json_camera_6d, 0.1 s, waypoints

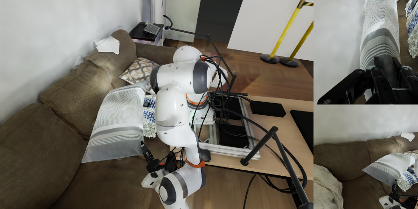R -75 207 803, -49 -61 62, 15 65 75, 23. Camera 1105, 0 -70 -71
{"arm": {"position": [-0.075, 0.207, 0.803], "rotation": [0.858, -0.462, 0.225, 0.151, 0.646, 0.748], "gripper": 0.023}}

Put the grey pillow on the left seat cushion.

{"arm": {"position": [-0.025, 0.235, 0.775], "rotation": [0.784, -0.521, 0.337, 0.101, 0.643, 0.759], "gripper": 0.000}}
